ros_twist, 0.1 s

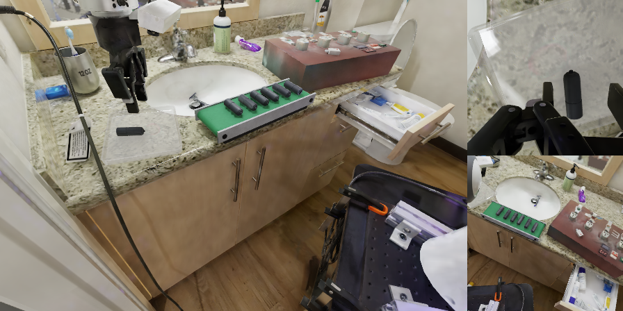R -19 679 88, -5 -6 -100, -90 -43 7, 50. Camera -309 314 354, 65 30 -70, 45 -89 4

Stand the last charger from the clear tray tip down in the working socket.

twist: {linear: {x: -0.023, y: 0.020, z: -0.026}, angular: {x: 0.14, y: -0.01, z: 0.15}}
gripper: {position: 0.050}
